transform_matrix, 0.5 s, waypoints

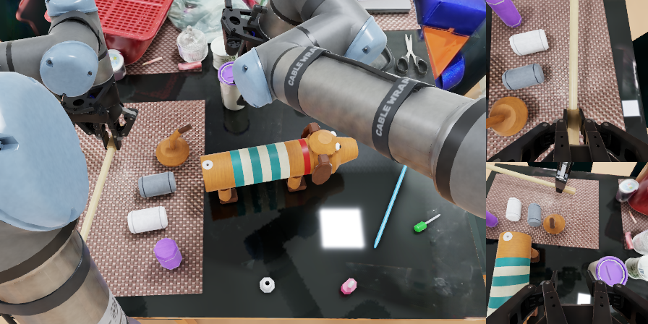R 548 19 144, -6 40 -92, 99 14 0, 50. L 478 290 60, -28 1 -96, 6 100 0, 21. Camera 1 -7 854, 48 3 -88, 1 -100 -2
right matrix: -0.127 0.990 -0.059 0.548 0.908 0.140 0.395 0.019 0.400 -0.004 -0.917 0.144; gripper: 0.050
left matrix: -0.960 0.055 -0.276 0.478 0.055 0.998 0.011 0.290 0.276 -0.005 -0.961 0.060; gripper: 0.021

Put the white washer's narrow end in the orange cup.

right matrix: -0.359 0.899 -0.253 0.358 0.735 0.439 0.517 -0.018 0.576 0.000 -0.818 0.149; gripper: 0.048
left matrix: -0.692 -0.651 -0.311 0.409 -0.589 0.759 -0.276 0.367 0.416 -0.008 -0.909 0.077; gripper: 0.001
